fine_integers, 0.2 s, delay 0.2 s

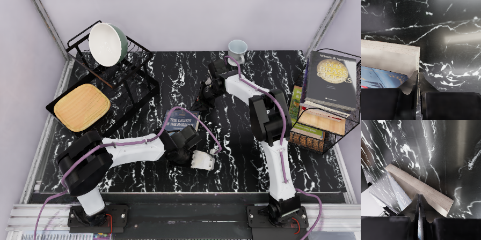R 425 -25 40, 12 60 -79, -21 -76 -61, 0. L 199 20 35, 14 -34 -93, -96 17 -21, 0. Camera -172 10 975, 50 1 -86, 1 -100 -1
42516,-2478,4037,-24632,3093,-598,0,19896,2025,3452,18808,-23226,5486,0

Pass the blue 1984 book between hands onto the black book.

43987,-2759,7326,-24750,3185,-1136,0,21265,4078,9258,20197,-22779,4793,0
